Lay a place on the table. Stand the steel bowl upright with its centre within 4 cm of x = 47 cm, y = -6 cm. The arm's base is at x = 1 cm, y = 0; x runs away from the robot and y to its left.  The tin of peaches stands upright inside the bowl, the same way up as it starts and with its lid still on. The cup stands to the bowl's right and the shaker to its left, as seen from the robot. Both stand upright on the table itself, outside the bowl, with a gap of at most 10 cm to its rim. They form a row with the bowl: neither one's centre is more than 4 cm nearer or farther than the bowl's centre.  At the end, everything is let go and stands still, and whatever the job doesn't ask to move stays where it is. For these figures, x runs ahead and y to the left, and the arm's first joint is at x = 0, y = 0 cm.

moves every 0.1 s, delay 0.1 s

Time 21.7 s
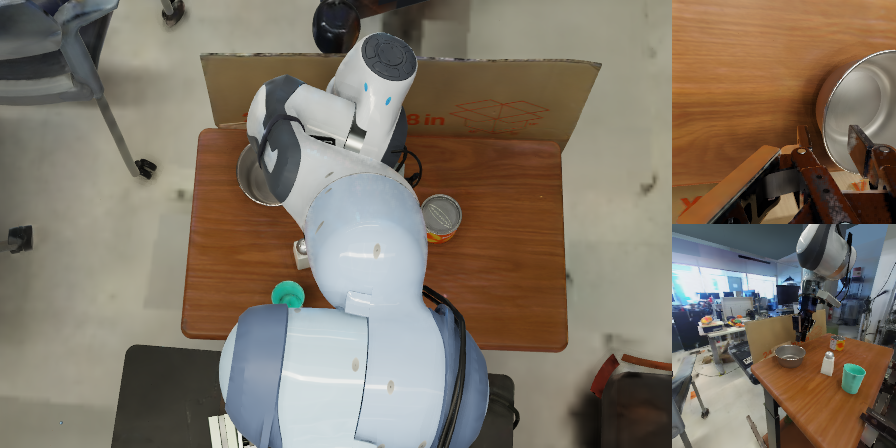C574 R487808362474596498404474493033e501675266

R492528501
R493522501
R496511502
R498504503
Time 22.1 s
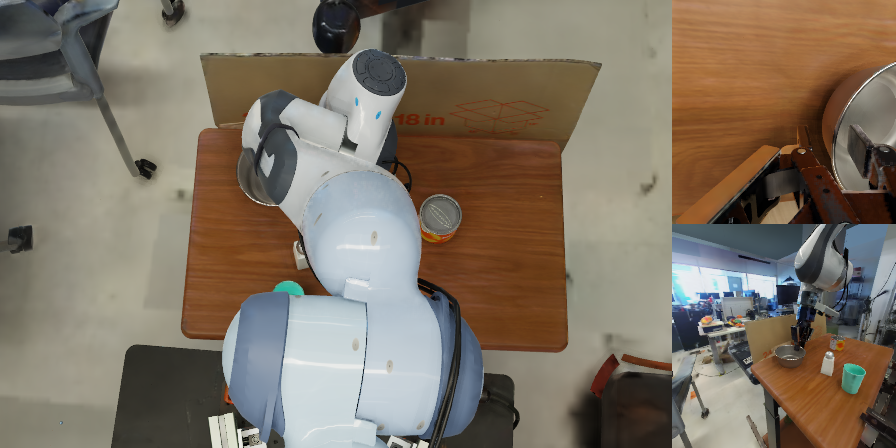C574 R485816361474596498404474493033e501679269

R499499504
R500498503
R500498502500500500467
R499499501500500500467
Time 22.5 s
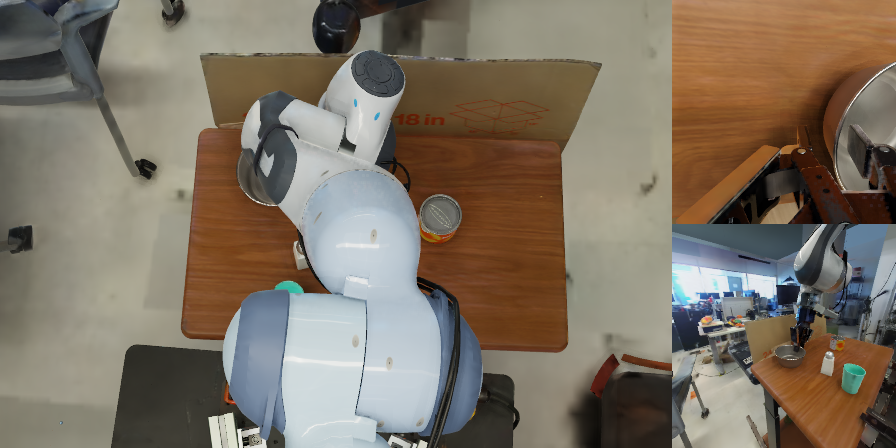C574 R485817361474596498404474493032e501680270

R499499501500500500469
R499499501500500500480
R499500500500500500490
hold
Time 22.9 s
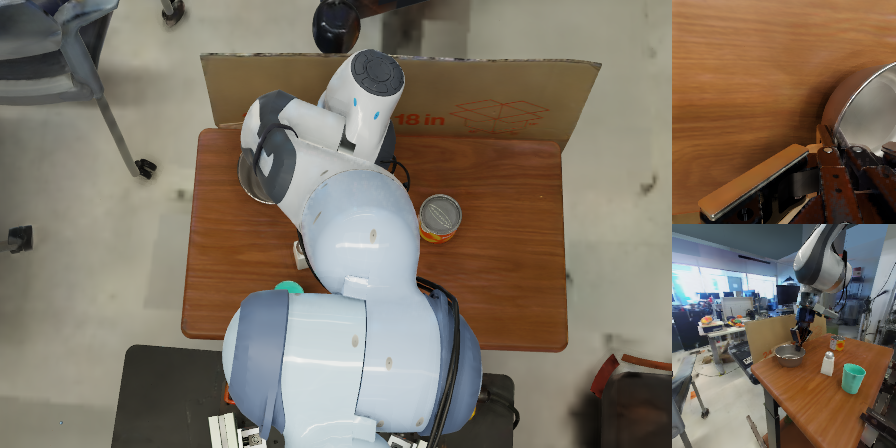C574 R485817362474596498404474493004e501680270

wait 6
R500495497
R500491495
R500479494
R500468493
R500452493
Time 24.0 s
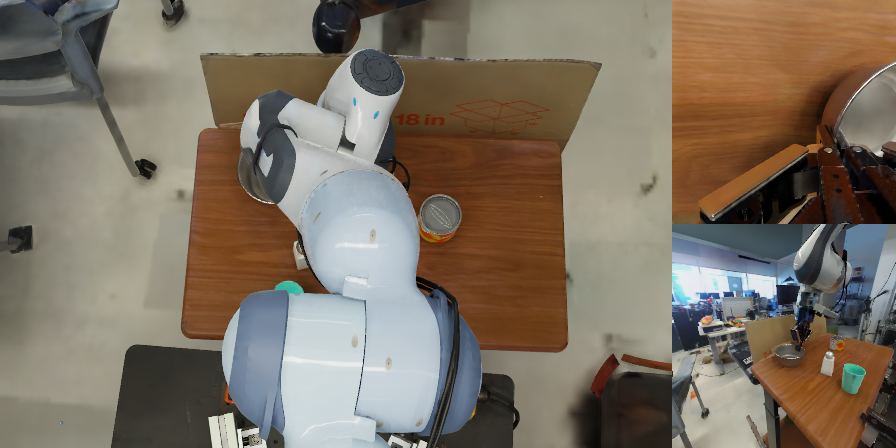C574 R485816362474597499404474493004e501679269

R499440491
R502438486
R506440481
R505458479
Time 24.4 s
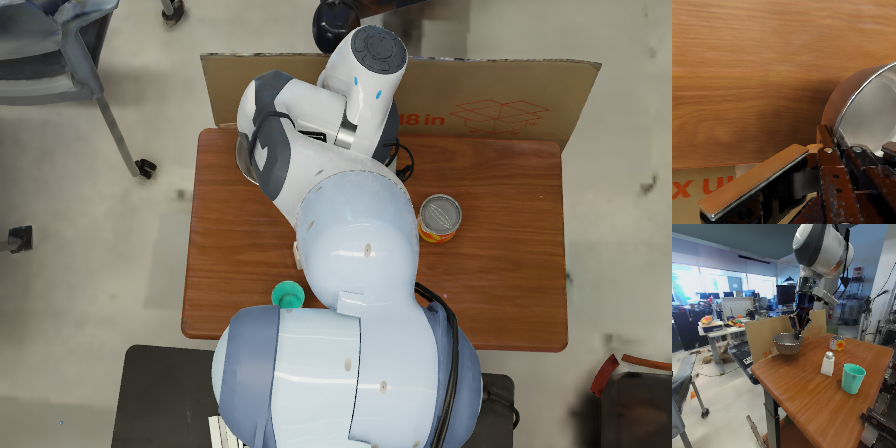C574 R485802365474597500404475492004e500674265

R504475479497500501497
R502489481497500501497
R500495483497500502497
R500496485497500502497
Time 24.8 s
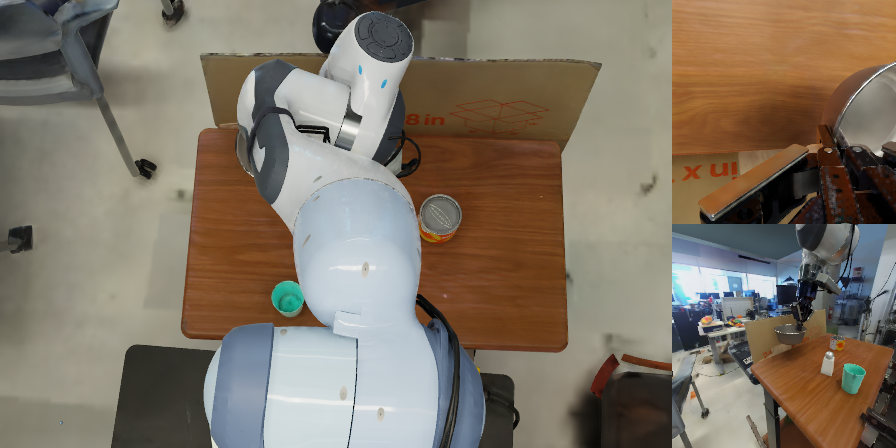C574 R487795363475597500403475492004e499669261

R500495486
R500494489
R499493492
R497494496
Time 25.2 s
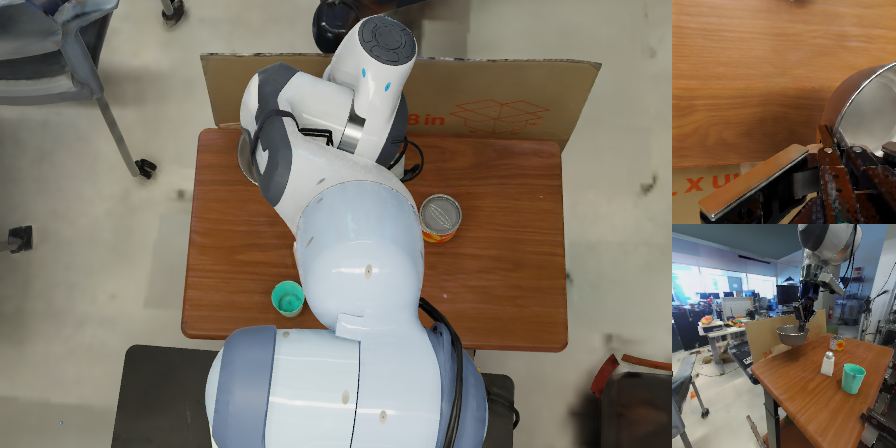C574 R487795360474597498404474493004e500668260

R497496498
R497499500
R498501501
R500502502
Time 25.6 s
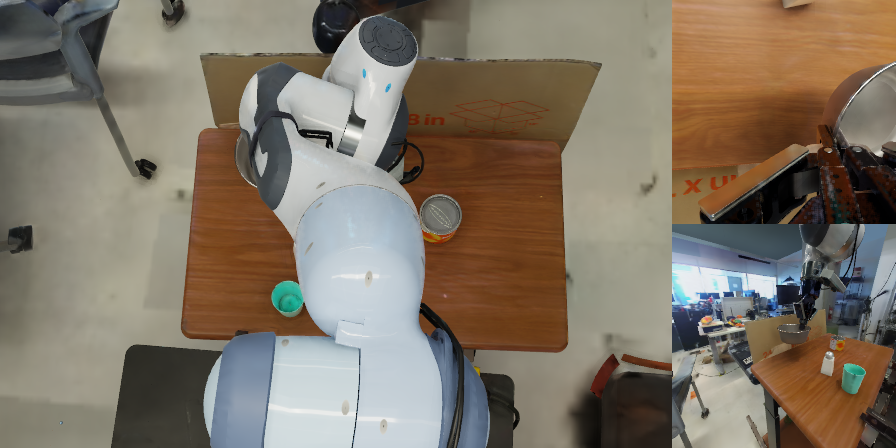C574 R487793359474596498404474494004e500667259

R501502502
R501502502
R501502502
R500502502
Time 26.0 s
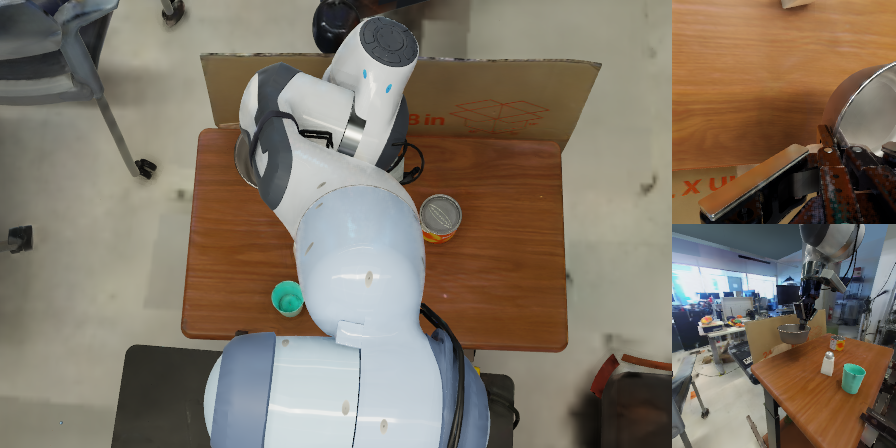C574 R487793359473596498404473493004e500667259

R500502502
R500502502
R500502502
R500502502
R500502502
R500502502
R500501503
R500500503
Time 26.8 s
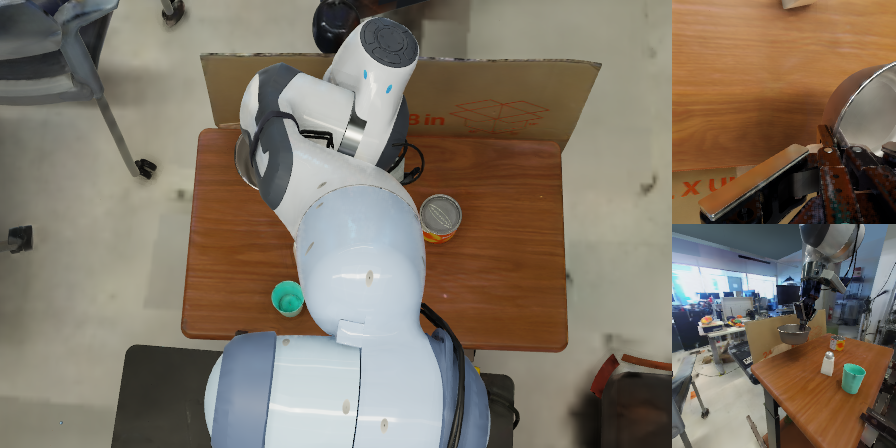C574 R486794359473596497404473493004e500667259

R500500503
R500500503
R508495496
R516491489
R526489479
R533487469
R536488460
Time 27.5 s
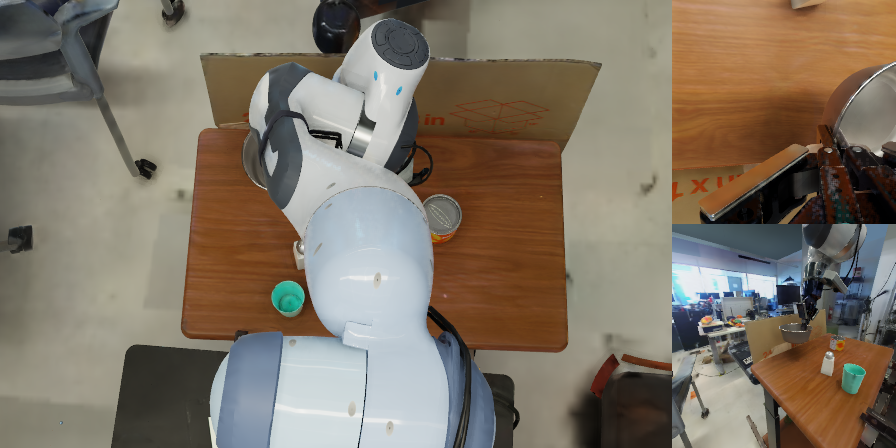C574 R490793358473596498404473493004e501667258

R536490455
R535491453
R534492452
R534493453
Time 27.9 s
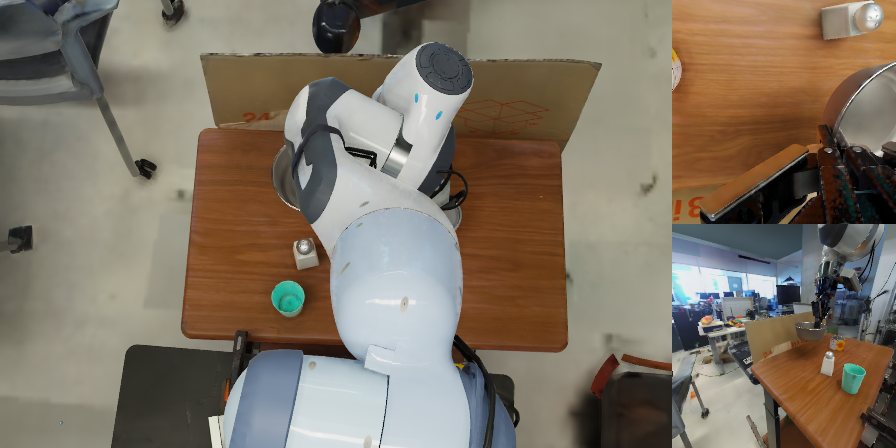C574 R502792350472596498404472493004e504663253

R534493454
R534493454
R533493455
R533495456
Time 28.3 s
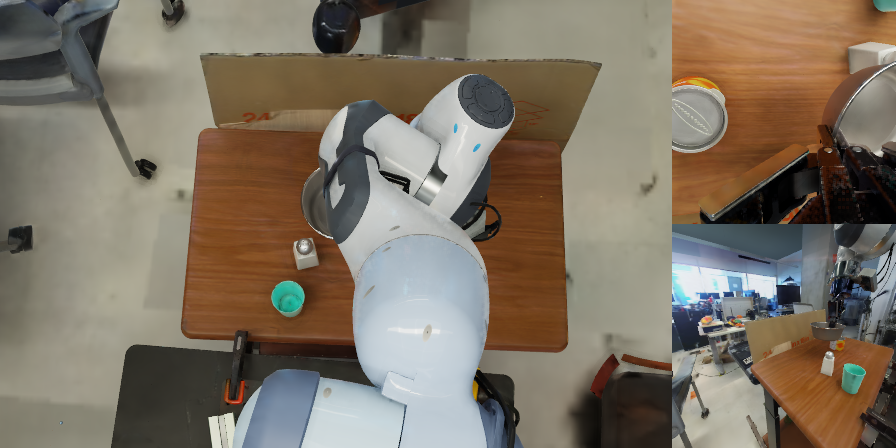C574 R513792340472596497404472493004e506659248

R532497456
R531504458
R529510460
R521521468
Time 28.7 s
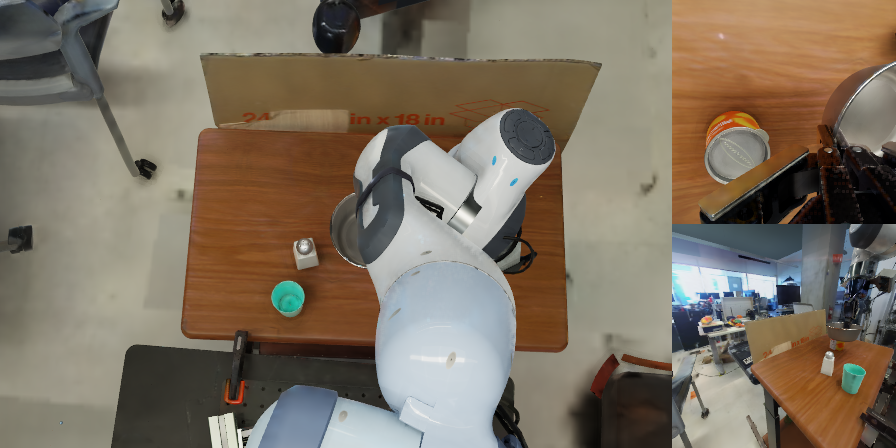C574 R523793330472596497404472493004e508657244

R514531476
R506537485
R501539492
R500535495
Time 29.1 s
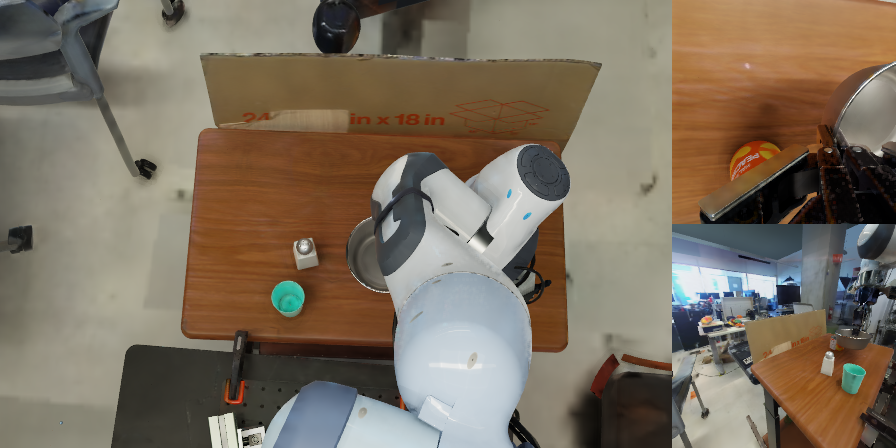C574 R528802323472596497404472493004e511659244

R500529497
R500523499
R500518500
R501514501
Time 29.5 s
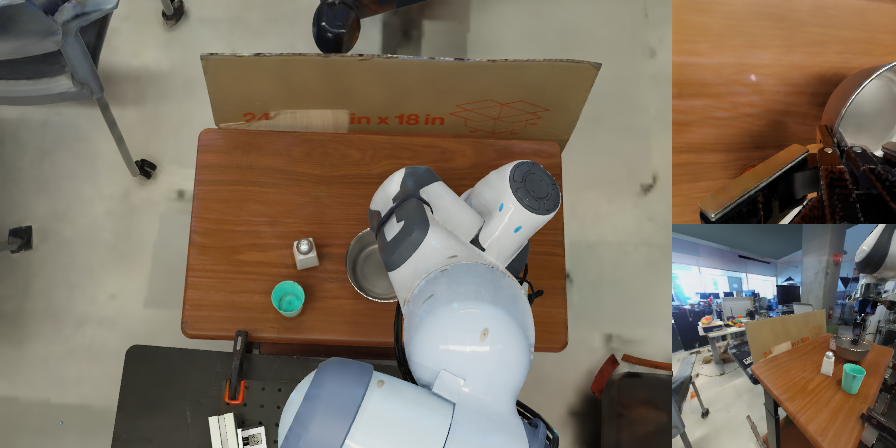C574 R528811322472596497404472493004e513663248

R501511502
R500510502
R500510502
R500510502
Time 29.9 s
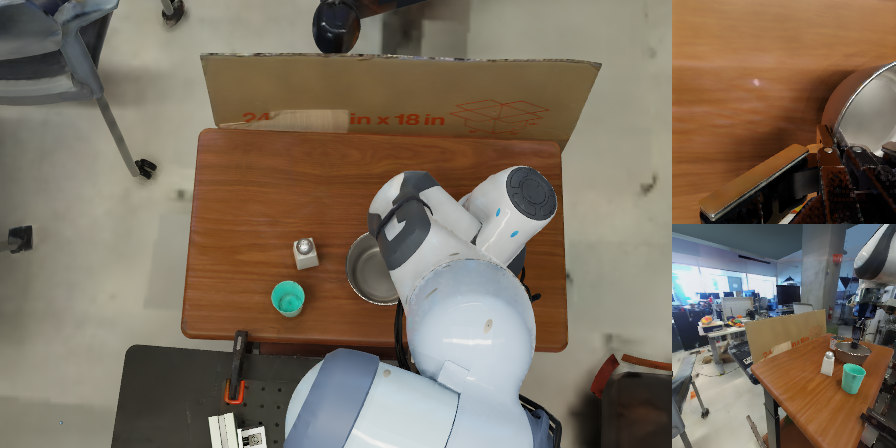C574 R528814322473596497404472493004e514664250

R500509503
R500506503
R500503503
R500501503
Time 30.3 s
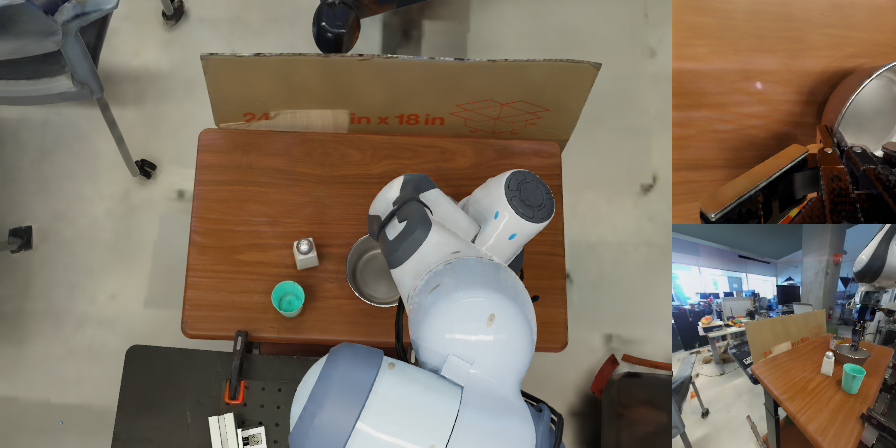C574 R528817322473596497404472493004e515666251

R500500503
R500500502502500499525
R499500502501500499525
R499500500501500499523
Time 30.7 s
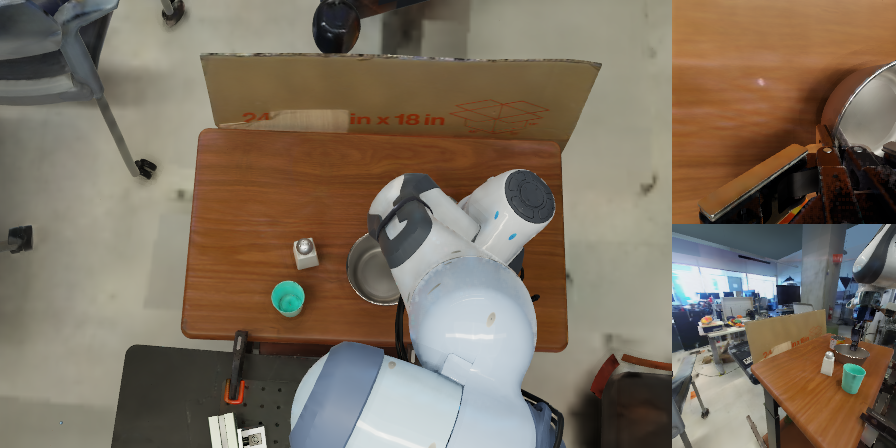C574 R528817322473596498404473493010e515666252

R498501499500500499513
R498501498
R499501497
R499500497
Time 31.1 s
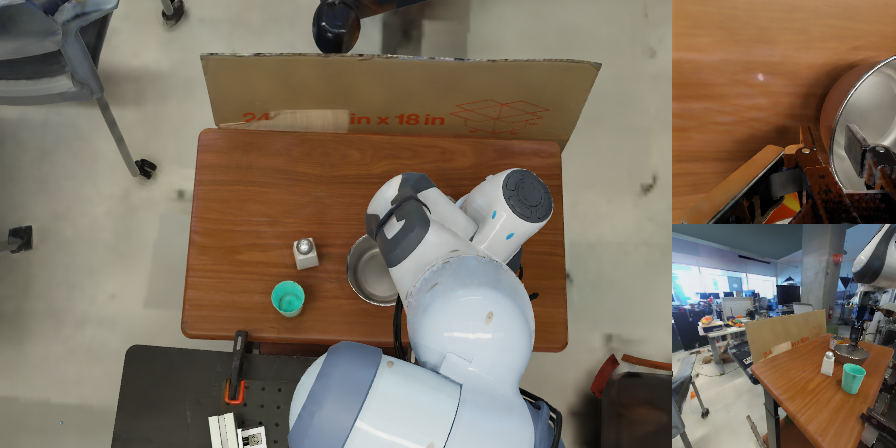C574 R528817323473596498404473493028e515666252

R500500497
R500499498
hold
hold
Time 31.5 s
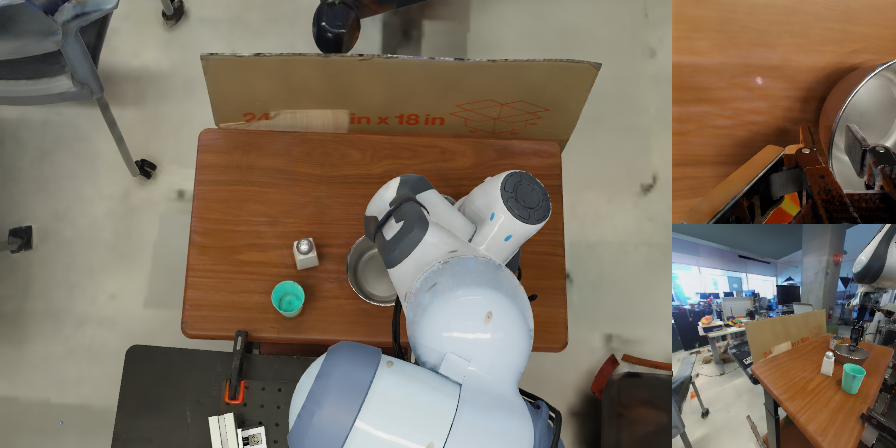C574 R527817323474596498404474493028e515666252

hold
hold
hold
hold
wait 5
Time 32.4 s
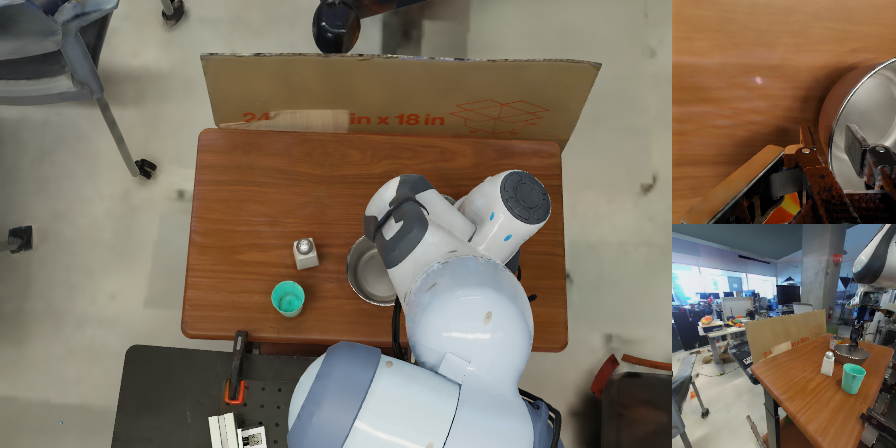C574 R527817323474596498404474493028e515666252

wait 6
R502495497
R502489494
R506473496
R510459498
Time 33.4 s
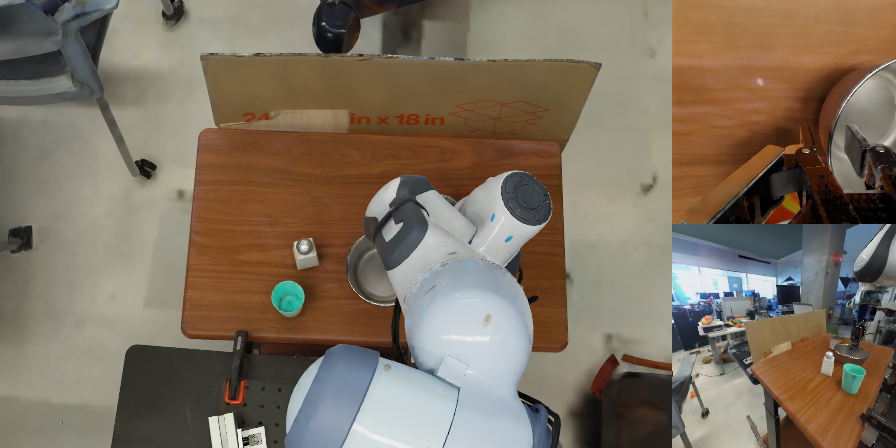C574 R528816322474597499404474493028e514664250

R513456509500503495500
R514458520499506491500
R511473531499508488540
R506487536498508488540
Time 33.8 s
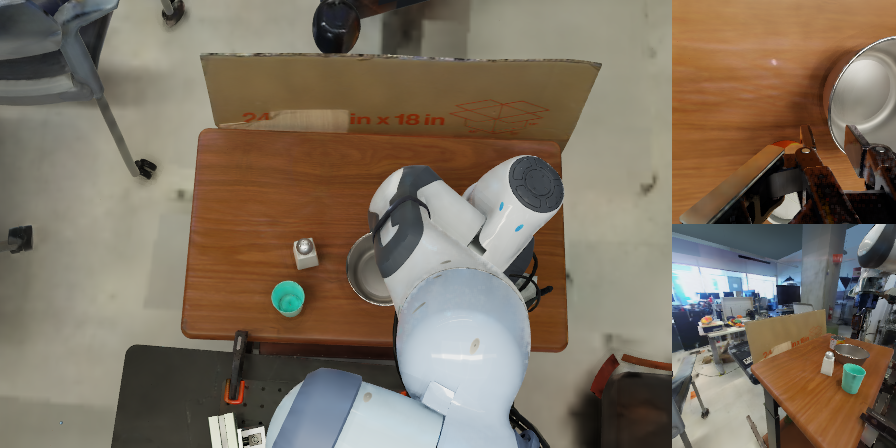C574 R533804326481598501402481497029e510660246

R504498531498506491540
R507508530498506492540
R510515528499505492538
R513519528499505492529
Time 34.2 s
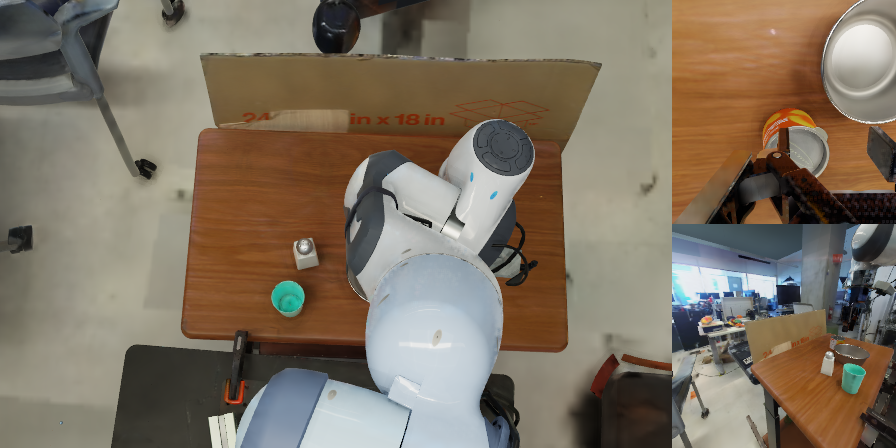C574 R532800333491600501400491504064e506659247

R511520527499504493519
R509518522499503495509
R508518519499502497500
R508518515
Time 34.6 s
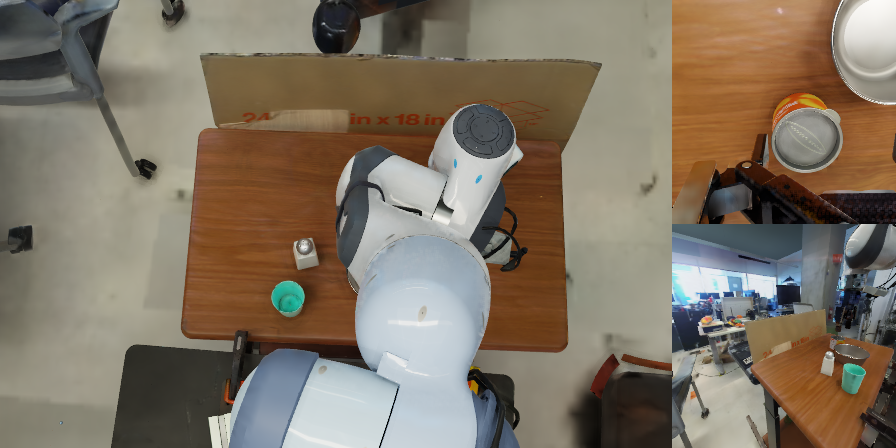C574 R534802338497600500400497508089e505662252

R509518514500501498500
R508519513
R507519512499501497500
R506519512
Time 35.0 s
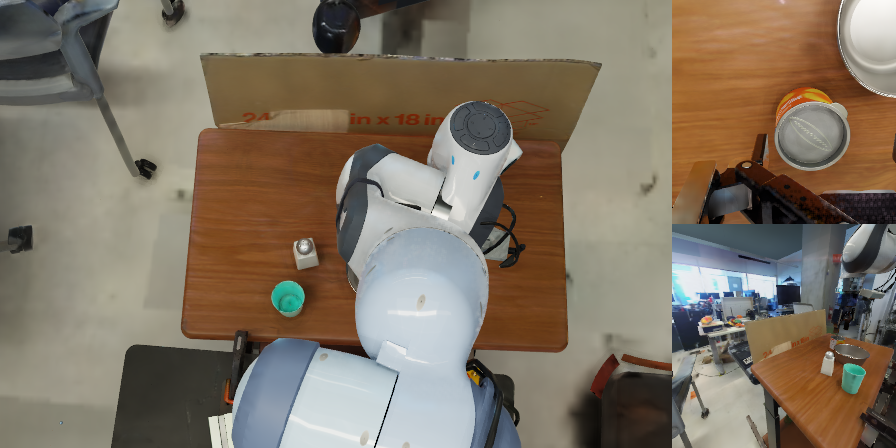C574 R535805340499600500400499510089e505664254

R505516511
R505513510
R506511509
R506510508
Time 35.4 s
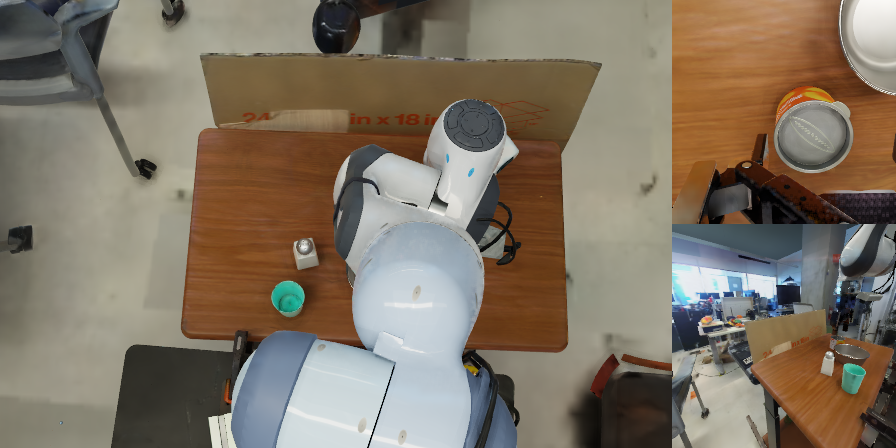C574 R534806340500600500401500511089e504665256

R506510508
R505510507
R504510507
R503508505
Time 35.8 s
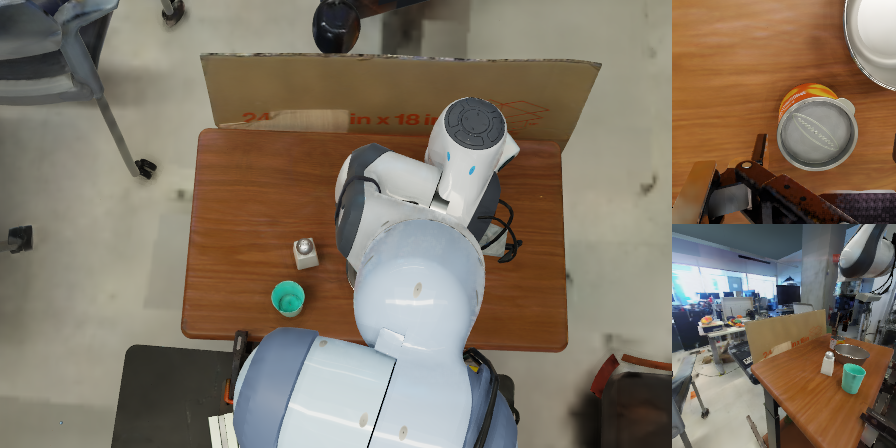C574 R535807341501600500401501510089e505666257

R502504503
R501501501
hold
R500497499
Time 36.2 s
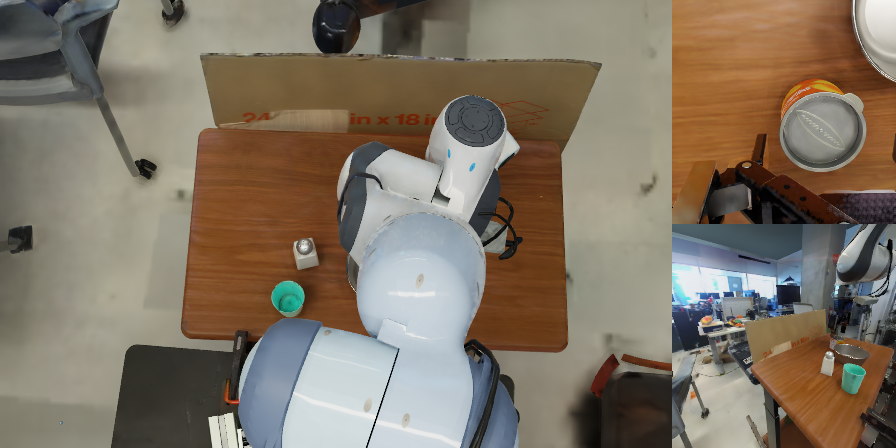C574 R536810343501600499401501510089e505668258

R500497498
R500498498
R499498498
R499498498
R499498498
R499498498
R499498498
R499498498
R499498498
R499498498
R499499497
R499500497
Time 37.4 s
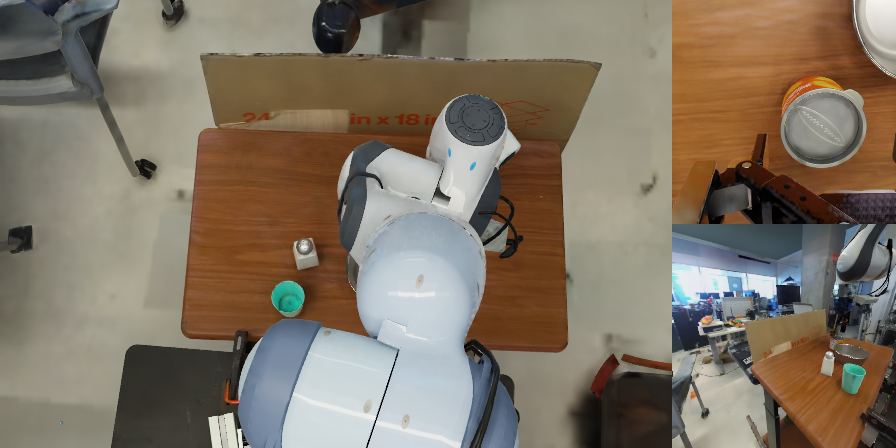C574 R536809343501600500401501510089e505668258

R499500497
R499500498
hold
hold
